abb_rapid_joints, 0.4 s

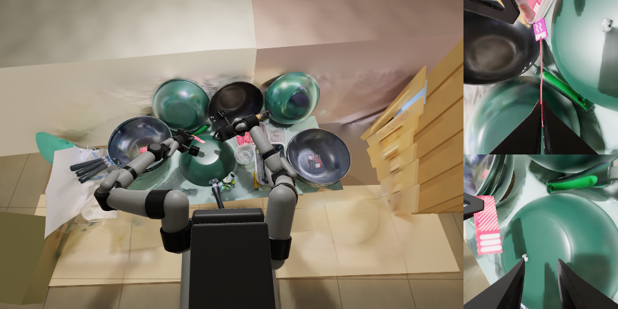R joints -30 10 -24 -87 39 72 -22, 525 47 182, 13 69 -71, 60 -63 -49, 33. L joints -43 61 -60 -98 -28 -11 -12, 516 169 194, 59 -52 -62, -50 36 -79, 1. Camera -157 -1 1313, 46 -2 -89, -2 -100 1
T_ROB_R: MoveAbsJ [-30.0,9.9,-24.2,-86.8,39.0,72.2,-22.1], vmax, fine, tool0;
T_ROB_R: g_MoveTo 32.7;
T_ROB_L: MoveAbsJ [-43.3,61.3,-59.8,-98.4,-28.0,-11.5,-12.2], vmax, fine, tool0;
T_ROB_L: g_MoveTo 0.7;

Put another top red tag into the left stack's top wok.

T_ROB_R: MoveAbsJ [-30.6,11.3,-22.8,-85.4,40.6,72.1,-12.0], vmax, fine, tool0;
T_ROB_R: g_MoveTo 31.8;
T_ROB_L: MoveAbsJ [-45.8,65.8,-60.0,-99.7,-20.5,-6.2,-17.3], vmax, fine, tool0;
T_ROB_L: g_MoveTo 0.0;
